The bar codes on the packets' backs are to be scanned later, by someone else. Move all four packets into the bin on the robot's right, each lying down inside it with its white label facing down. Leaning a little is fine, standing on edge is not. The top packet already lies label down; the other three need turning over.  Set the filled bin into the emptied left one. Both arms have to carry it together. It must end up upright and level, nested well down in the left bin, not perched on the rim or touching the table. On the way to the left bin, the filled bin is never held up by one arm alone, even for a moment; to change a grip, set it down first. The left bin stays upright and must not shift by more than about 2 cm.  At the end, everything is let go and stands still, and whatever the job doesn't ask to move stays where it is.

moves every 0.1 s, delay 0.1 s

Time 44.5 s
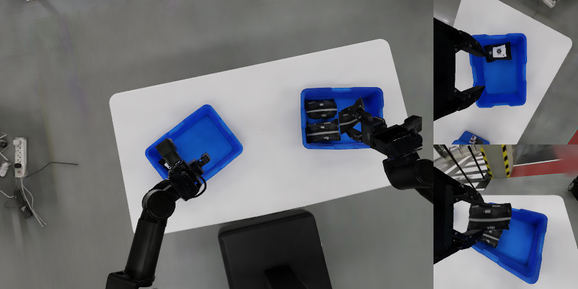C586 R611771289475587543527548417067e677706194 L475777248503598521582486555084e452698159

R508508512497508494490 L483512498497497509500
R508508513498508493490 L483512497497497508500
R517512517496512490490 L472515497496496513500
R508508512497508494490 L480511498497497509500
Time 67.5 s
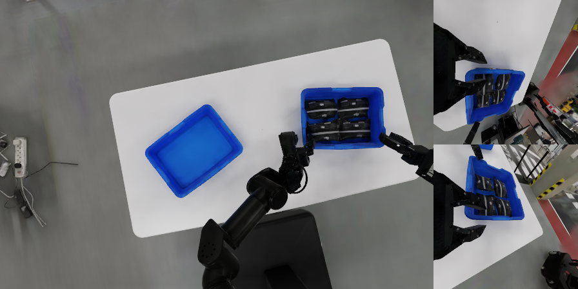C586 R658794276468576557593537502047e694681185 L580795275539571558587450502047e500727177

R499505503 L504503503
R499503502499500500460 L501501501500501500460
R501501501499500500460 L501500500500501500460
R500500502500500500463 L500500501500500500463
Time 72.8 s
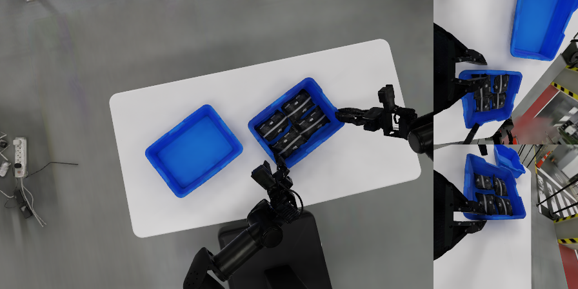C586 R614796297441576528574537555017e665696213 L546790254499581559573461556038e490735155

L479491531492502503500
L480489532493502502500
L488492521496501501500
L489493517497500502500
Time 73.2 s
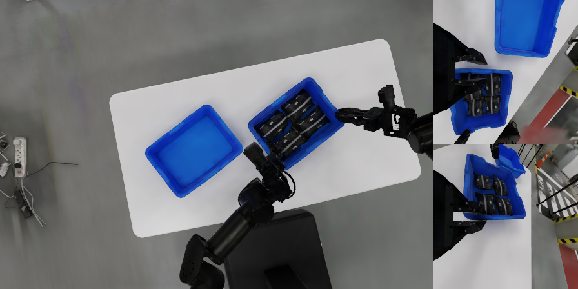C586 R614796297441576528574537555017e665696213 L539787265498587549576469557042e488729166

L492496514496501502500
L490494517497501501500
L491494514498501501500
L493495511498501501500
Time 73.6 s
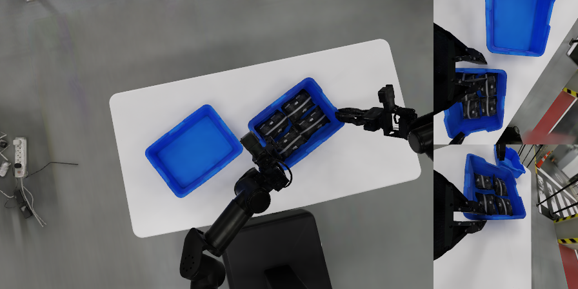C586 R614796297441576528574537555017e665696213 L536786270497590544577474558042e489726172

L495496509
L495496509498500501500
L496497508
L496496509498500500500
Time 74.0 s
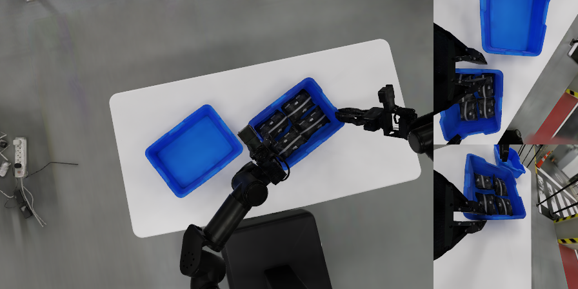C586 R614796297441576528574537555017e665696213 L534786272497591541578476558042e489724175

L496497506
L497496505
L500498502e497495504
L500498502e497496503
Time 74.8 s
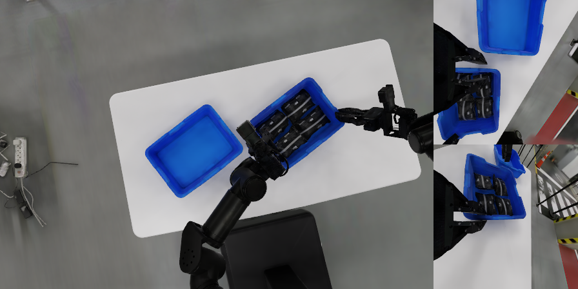C586 R614796297441576528574537555017e665696213 L533785274497592540578477558042e489722178

hold
hold
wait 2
L498509503
L498517506
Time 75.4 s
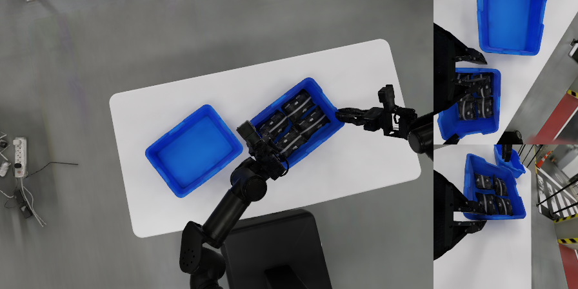C586 R614796297441576528574537555017e665696213 L533785275497592540578477558042e489722178

L497520505500499501500
L499514503
L499511503
L499510503
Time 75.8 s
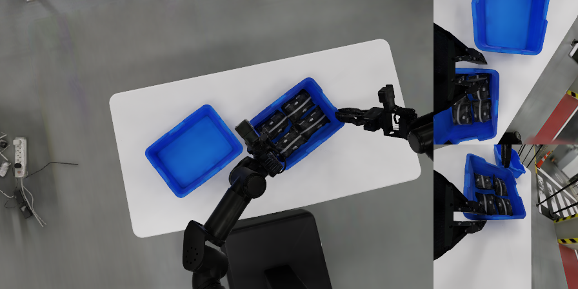C586 R614796297441576528574537555017e665696213 L532791277496591541577477559042e491722179

L499509503
L500507503499499500500
L500507503
L501506503
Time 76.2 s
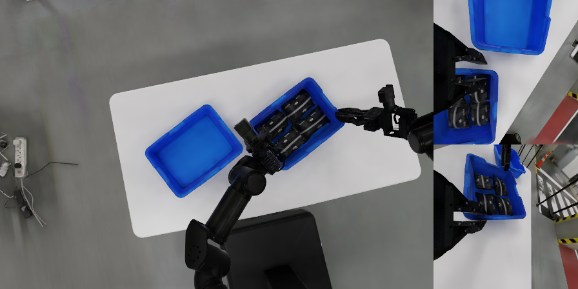C586 R614796297441576528574537555017e665696213 L532795278496592540577477560042e492722180

L500507502
L500504501500500501460e498496503
L500501500500500501460e497496503
L499499501501501501467
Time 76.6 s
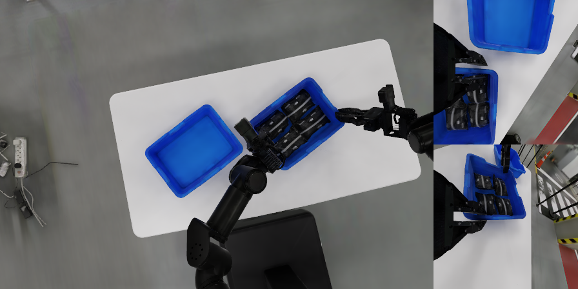C586 R614796297441576528574537555017e665696213 L532797278496592539577478560026e493721181

L499500501501500500483
L499499501500500500483
L499499501500500500483
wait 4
R499489500 L497489500
R497478500 L496478500
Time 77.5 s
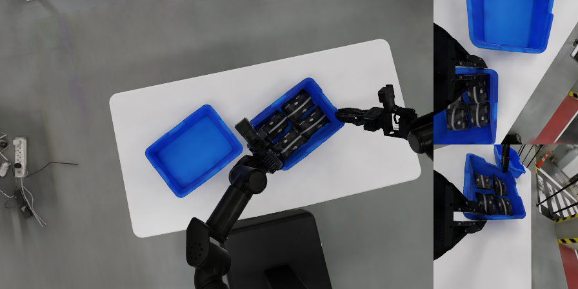C586 R614796296442577527575537555017e666695212 L532796277496592539577478559018e491720181

R488459500 L488461500
R480448500 L480451499
R472445499 L472450498
R469448497 L469454496
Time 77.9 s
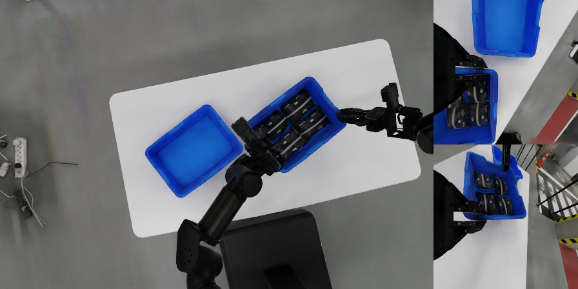C586 R610782294442577527575537554017e671689211 L528782276497592539578478559018e485718180

R466463495 L465468494
R464475495 L463480494
R467484494 L466490493
R466489494e494508503 L465495492
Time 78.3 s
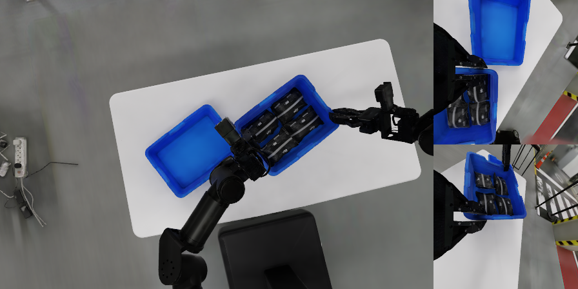C586 R597771292442577527575537555017e673686211 L516770274497592540578477559018e475714176

R463493493e491511503 L463500491
R460496491 L459502489
R474496494 L473502492
R473496495 L472502493
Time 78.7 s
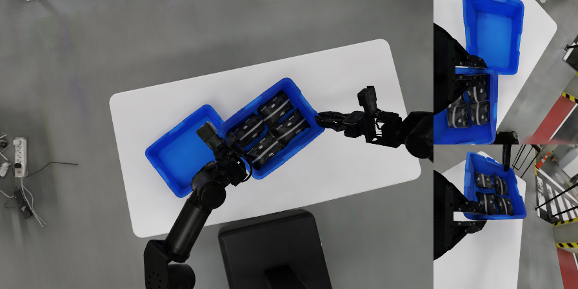C586 R584770288442577527575537555017e669689213 L502770270497592540578477559018e466711169

R468496493 L467502492
R459496491 L458502489
R473495495 L472502492
R473495494 L472503492
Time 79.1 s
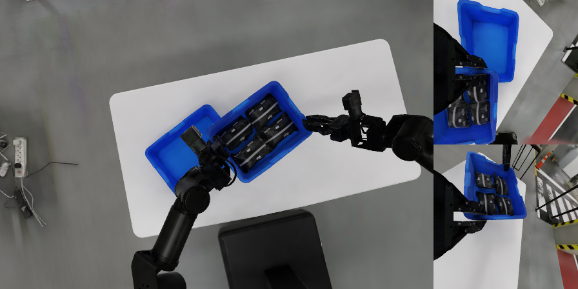C586 R574770285442577527575537555017e666691214 L492770268497592540578477558018e462708165

R467495493 L466503491
R458495491 L457503489
R472495494 L471503492
R473495494e487511502 L472503492
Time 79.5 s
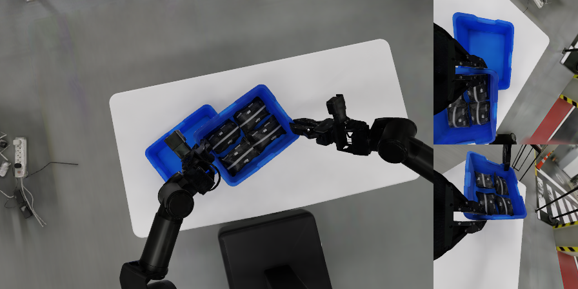C586 R561771282442577528575536555017e660694217 L479770265497591540578477558018e456704160

R467496492e483513503 L466503491
R458495490 L457502488
R472495494 L471502492
R472495495 L472502492
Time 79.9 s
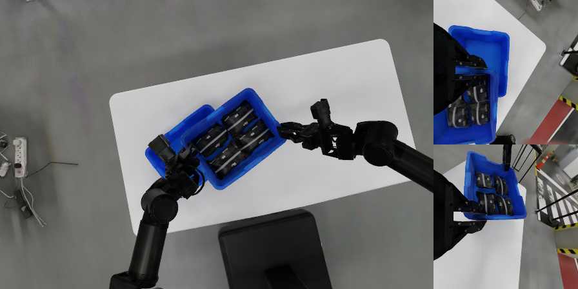C586 R550771279442577528575536555017e653698218 L468770261497592540578477559018e453701156

R467496493 L467502491
R459495490 L458502489
R473495494 L471501493
R473495494 L471501493
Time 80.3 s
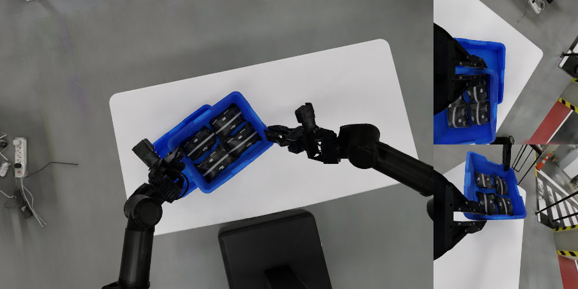C586 R540771276442577528575536555017e647700220 L458771259497592540578477559018e451698154

R467496492 L466501492
R461496490 L460501489
R472496493e481508500 L471501492
R477496494e484508499 L476501494
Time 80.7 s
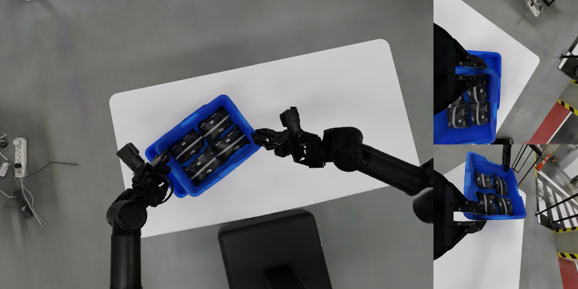C586 R529771274442577528575536555017e639702221 L447771256497592540578477558018e449695152

R479496495 L478501495
R479496495 L478500494
R482495496 L481500496
R485495497 L484500496
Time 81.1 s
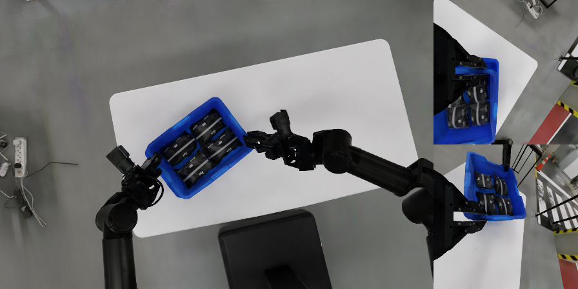C586 R521771272442577528575536555017e633705220 L439771254497592540578477559018e448693152

R487496497 L486500497
R488496497 L487500497
R489496498 L488500498
R489496498 L488500498
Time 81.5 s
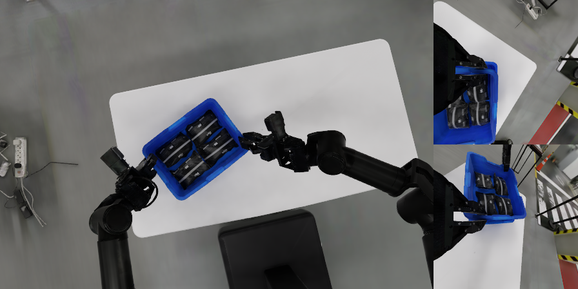C586 R518772271442577528575537555017e630705220 L436771253497592540578477559018e448693152

R489495498 L488500498
R492495498 L491500498
R495495499 L494500499
R496495499 L495500499
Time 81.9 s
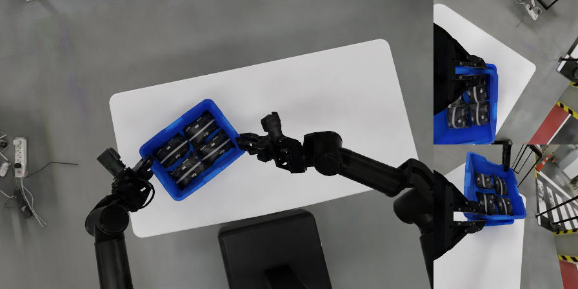C586 R516772270442577528575537555017e628705220 L434771252497592540578477559018e448692152

R496496499 L495500499
R496496499 L495500499
R496496499 L495500499
R497496500 L496501499
R498497500 L497501500
L498500500
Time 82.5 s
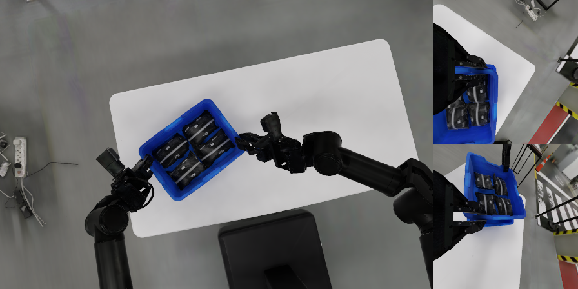C586 R515771270442576528575537555017e628705220 L433771252497592540577477559018e448692152

hold
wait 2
R500512500 L499513499
R500525500500499500490 L499525499
R502534498 L501533497500499499490
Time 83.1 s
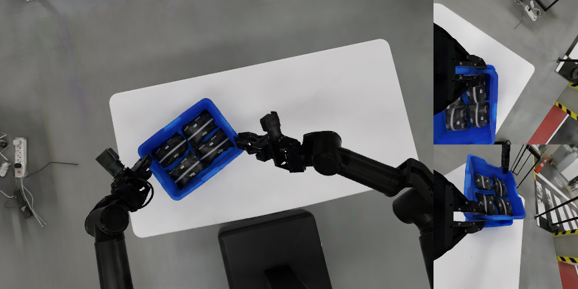C586 R514772271441575528574538556018e627706220 L433774253496591541577477559018e448693152

R503535498 L502533496
R502530499 L502528497
R503526499 L502523498
R503518500 L503515500
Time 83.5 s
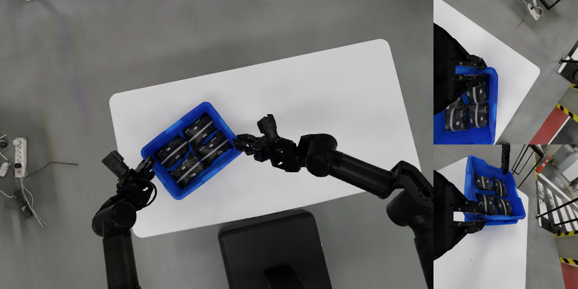C586 R514784270440576527574538556018e624709218 L432786252496591541577477560018e450697154

R504513500 L503510500
R503511500 L503507500
R503511500 L503507500
R503508500 L503505500
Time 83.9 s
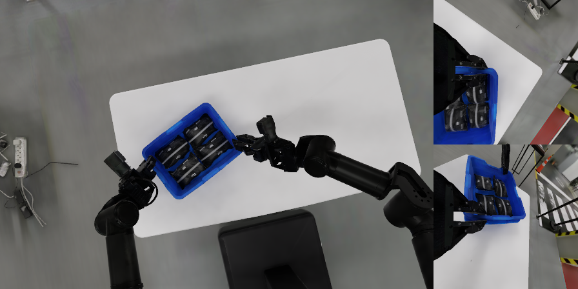C586 R514787270440576527574538556018e623710218 L432789252496591540577477560018e451698155

R504506500 L503503500
R503505500501500499517 L503501500500500500517
R503505500501500499517 L503501500500500500517
R504504501501500499514 L504501499500501499515
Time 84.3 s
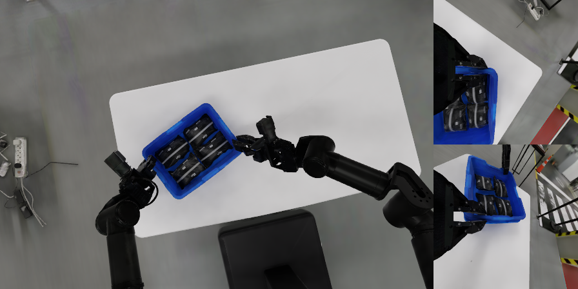C586 R514788270440576527573538556023e623710217 L431789252494591541576478561023e451699155

R504503503501500499506 L509503498499502498506
R503502502 L506503498
R502501502 L504502499
R502501502 L504501500
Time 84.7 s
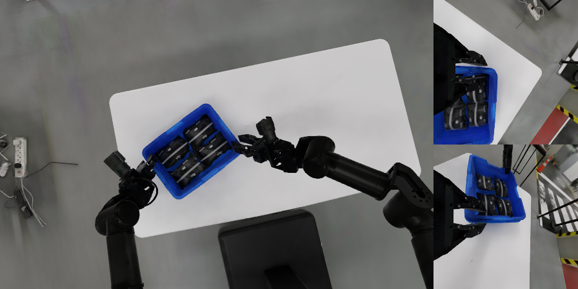C586 R514788270441576527573537557033e623710217 L432790252495591541576477560033e451698154

R501501502 L503501500
R507492498 L502490495
R513483494 L502480490
R515473492500500501505 L499470489501500500505
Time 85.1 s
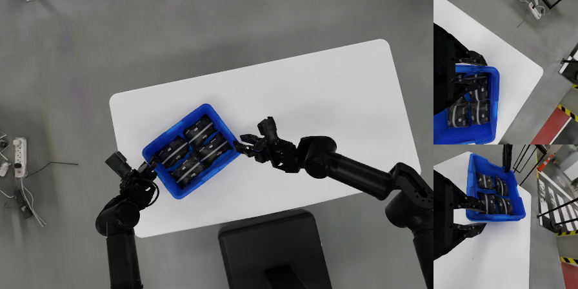C586 R518786269442576528574536557033e627709218 L433786250496592540577477560033e450697152

R513470491500500501505 L499466490501500500505
R512463492500500501512 L499461490500500501512
R513459492500499501510 L500457490500500501510
R506471497500499501507 L500473495501500500507
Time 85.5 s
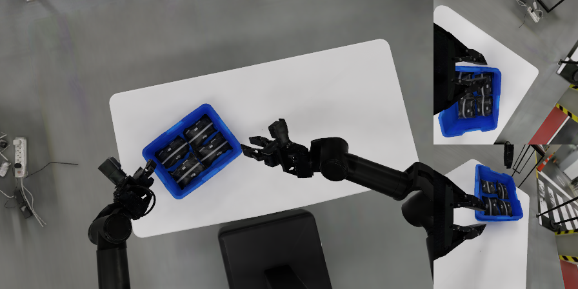C586 R523775266442577527574536556041e636708218 L434774246496592540576477560041e446692146

R500487500 L498491499e500501497
R498498499 Le502506500
R498499499
R498499499 L498499500
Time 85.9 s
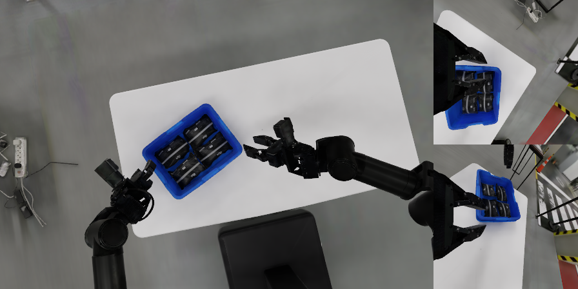C586 R525771266441576527574536556045e639706219 L434769245496591541576476560045e445690143

R499499499 L498499500
L498499501
hold
hold
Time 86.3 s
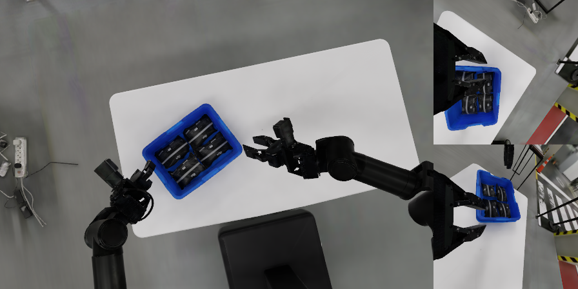C586 R524770266441576527574537557045e639706219 L433769245496591541576477560045e445690143

hold
hold
hold
hold
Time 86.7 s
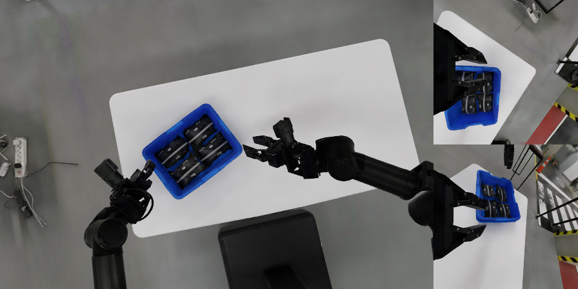C586 R524770266441576527574537557045e639706219 L433769245496591541576476560045e445690143

hold
hold
hold
hold
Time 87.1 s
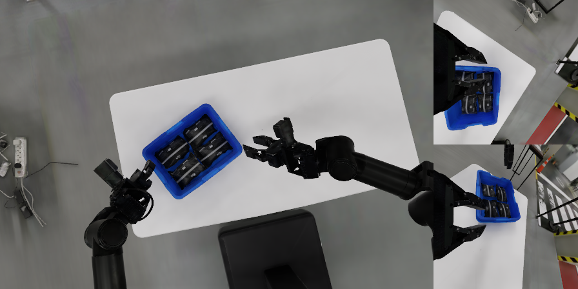C586 R524770266441576527574537557045e639706219 L433769245496591541576476560045e445690143

hold
hold
hold
hold
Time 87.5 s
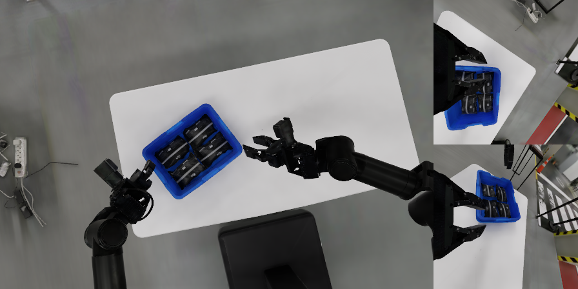C586 R524770266441576527574537557045e639706219 L433769245496591541576477560045e445690143

done
